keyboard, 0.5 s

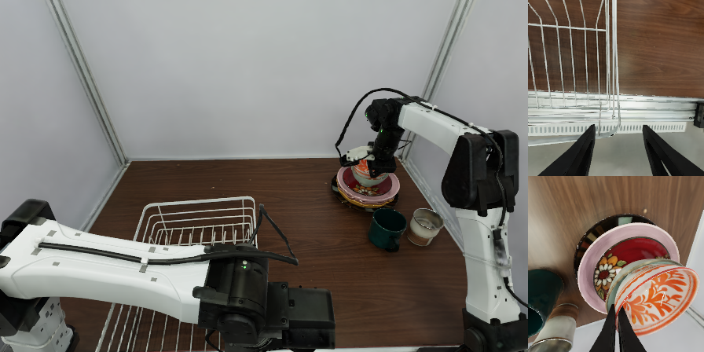R 333 529 652, 4 98 20, 13 -20 97, 3. L -5 504 197, 9 95 31, 99 -13 9, 58. Camera 657, -1 63 77, 100 1 0

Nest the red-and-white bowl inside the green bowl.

R> f12 s1 q1 x3 L> x1
